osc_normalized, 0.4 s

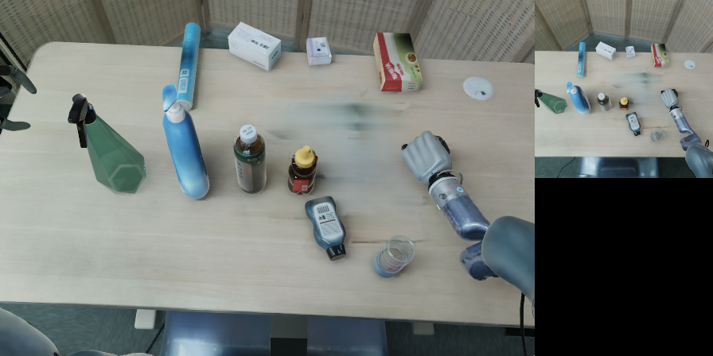R 504 -308 23, 17 -20 -96, 77 64 1, 64, tips -45 81 122, -60 136 133, -60 81 85, -71 68 75, -75 71 47. L 430 472 258, 17 -68 -71, 99 10 14, 58, tips -10 83 127, 3 134 140, 8 93 80, 28 73 79, 50 83 86. Camera 13 23 848, 46 3 -89, 7 -100 0

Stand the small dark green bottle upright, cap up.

[-0.009, 0.000, -0.004, 0.003, 0.004, -0.001, -0.41, 0.000, 0.000, 0.000, 0.000, 0.000, 0.000, 0.000, 0.000, 0.000, 0.000, 0.000, 0.000, 0.000, 0.000, 0.000, 0.000, 0.000, 0.000, 0.000, 0.000, 0.000, -0.30, 0.000, 0.000, 0.000, 0.000, 0.000, 0.000, 0.000, 0.000, 0.000, 0.000, 0.000, 0.000, 0.000, 0.000, 0.000]
